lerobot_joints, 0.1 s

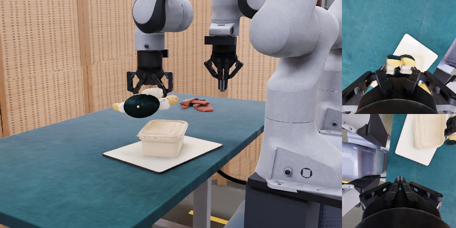R joints -7 -24 53 -154 28 136 -126, 283 26 172, 0 0 -100, 97 26 0, 1. L joints -14 -4 10 -151 2 147 13, 424 224 132, -1 0 -100, -89 -45 0, 70. Camera -232 1062 340, 56 -80 -22, -82 -57 0
{"right_j1.pos": -6.6, "right_j2.pos": -23.5, "right_j3.pos": 53.4, "right_j4.pos": -154.2, "right_j5.pos": 27.6, "right_j6.pos": 136.3, "right_j7.pos": -126.1, "right_grip.pos": 2, "left_j1.pos": -13.7, "left_j2.pos": -4.2, "left_j3.pos": 9.9, "left_j4.pos": -150.9, "left_j5.pos": 1.6, "left_j6.pos": 146.6, "left_j7.pos": 13.3, "left_grip.pos": 83}

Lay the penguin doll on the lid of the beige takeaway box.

{"right_j1.pos": -6.6, "right_j2.pos": -23.5, "right_j3.pos": 53.4, "right_j4.pos": -154.2, "right_j5.pos": 27.6, "right_j6.pos": 136.3, "right_j7.pos": -126.1, "right_grip.pos": 1, "left_j1.pos": -14.1, "left_j2.pos": -7.3, "left_j3.pos": 9.0, "left_j4.pos": -155.1, "left_j5.pos": 2.4, "left_j6.pos": 147.7, "left_j7.pos": 12.9, "left_grip.pos": 36}
